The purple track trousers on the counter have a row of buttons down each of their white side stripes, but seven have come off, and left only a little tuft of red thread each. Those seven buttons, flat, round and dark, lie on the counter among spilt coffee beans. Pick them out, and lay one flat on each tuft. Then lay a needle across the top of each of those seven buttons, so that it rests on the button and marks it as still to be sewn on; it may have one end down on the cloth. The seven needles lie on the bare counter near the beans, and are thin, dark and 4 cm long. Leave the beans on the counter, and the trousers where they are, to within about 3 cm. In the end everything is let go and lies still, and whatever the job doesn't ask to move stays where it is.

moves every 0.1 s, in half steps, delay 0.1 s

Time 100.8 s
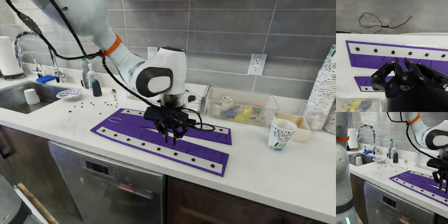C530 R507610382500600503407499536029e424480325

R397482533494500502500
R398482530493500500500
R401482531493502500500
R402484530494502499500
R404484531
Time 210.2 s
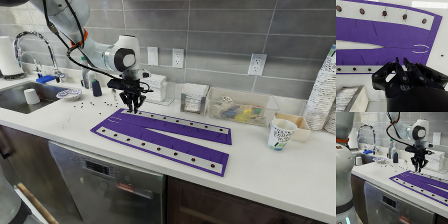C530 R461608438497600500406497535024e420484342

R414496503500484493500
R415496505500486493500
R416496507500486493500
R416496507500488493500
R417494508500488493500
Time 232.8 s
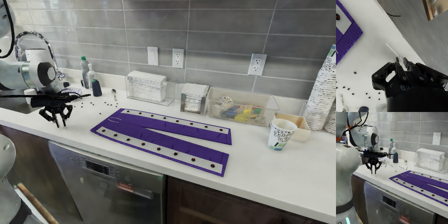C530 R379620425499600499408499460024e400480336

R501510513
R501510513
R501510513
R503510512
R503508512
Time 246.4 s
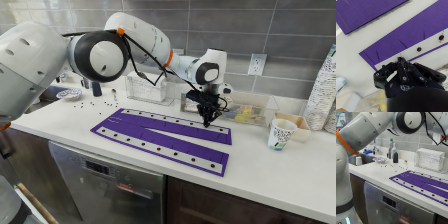C530 R556618421500600499439500579008e459523355

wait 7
R499486498
R499474498
R494444499500498500540
R490416499500496500540
R470384498499486503540
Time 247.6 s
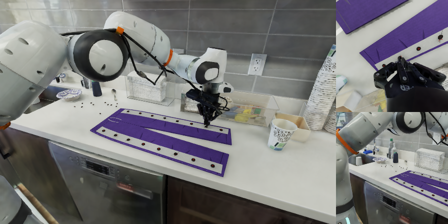C530 R556615422501600501439500579021e458521354

R452364495498478504540
R426358493495464503540
R409360488495454503540
R395374482492448503538
R390384478492446503528
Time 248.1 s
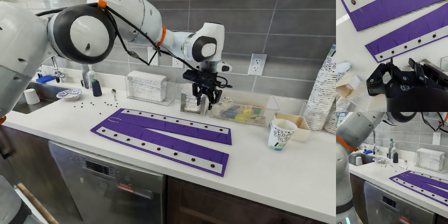C530 R548591426501600503426499568070e452509351

R396402475492448503519
R402416473492452503509
R419440471492460503500
R433456470494466502500
R455476472494476502500
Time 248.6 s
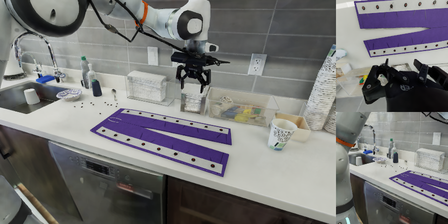C530 R533576426500600503412499548088e443497346

R473488472493482500500
R485494474493488500500
R493496478494490499500
R495494482494492499500
R496492483494492499500
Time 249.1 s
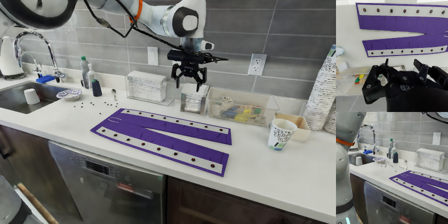C530 R530575424499600501410499543088e440494344

R497490485497494499500
R495492489
R495494492
R498498494
hold
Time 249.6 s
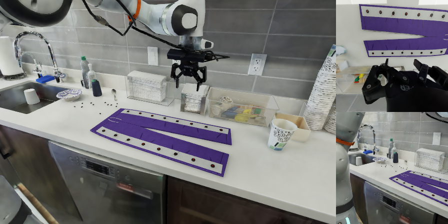C530 R529574423500600500409500541088e439493343

hold
hold
hold
R503502501
hold
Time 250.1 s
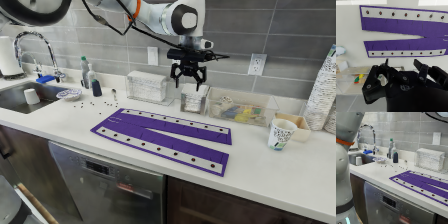C530 R529574422500600500409500541088e439493343

hold
hold
hold
hold
hold
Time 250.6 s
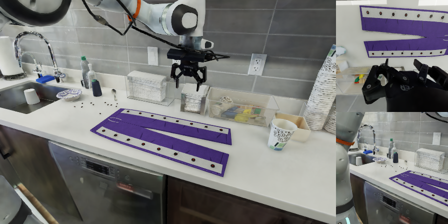C530 R529574422500600500409500541088e439493343

hold
hold
hold
hold
hold
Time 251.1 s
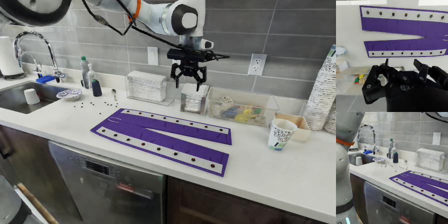C530 R529574422500600500409500541088e439493343

done
